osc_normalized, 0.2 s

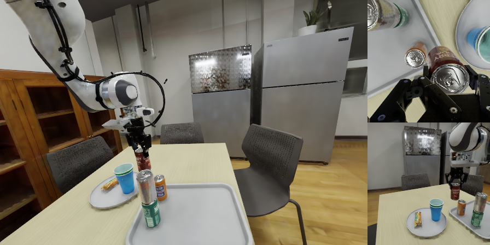R 556 65 220, -1 -3 -100, 28 96 -3, 59. Camera 87 -302 482, 92 30 -24, 29 -95 -10

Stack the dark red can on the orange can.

[0.008, -0.026, -0.025, 0.000, 0.000, 0.006, 0.56]
